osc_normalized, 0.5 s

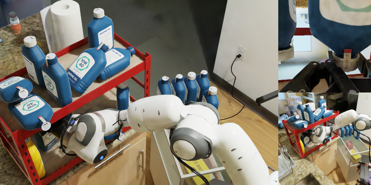R 896 -128 222, 94 -34 -6, 34 94 0, 42. Camera 198 617 1315, 24 -65 -72, -94 -35 0

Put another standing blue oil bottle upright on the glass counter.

[-0.260, 0.153, 0.158, -0.002, 0.003, -0.047, 0.95]
